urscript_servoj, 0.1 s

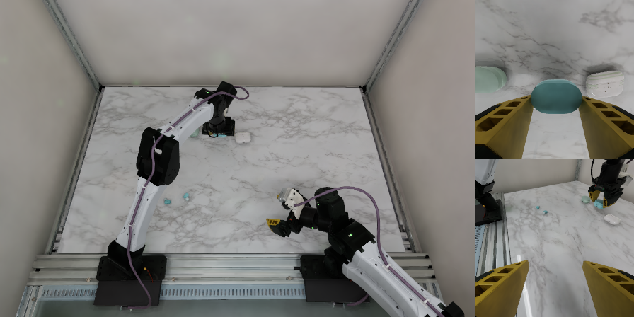R joints 33 26 10 -17 -28 -18, 150 -122 114, 40 79 -47, 89 -45 0, 78. L joints -29 142 128 -63 -4 -25, 474 52 47, 23 -5 -97, -8 -100 3, 60. Camera -164 1 956, 50 -1 -86, -1 -100 1
servoj([0.5679, 0.4471, 0.1815, -0.3048, -0.4915, -0.3059]) # right
rq_move(43) # right
servoj([-0.5006, 2.4835, 2.2372, -1.0930, -0.0762, -0.4334]) # left
rq_move(93) # left

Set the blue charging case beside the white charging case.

rq_move(42) # right
servoj([-0.4940, 2.5219, 2.2106, -1.0383, -0.1265, -0.4671]) # left
rq_move(102) # left
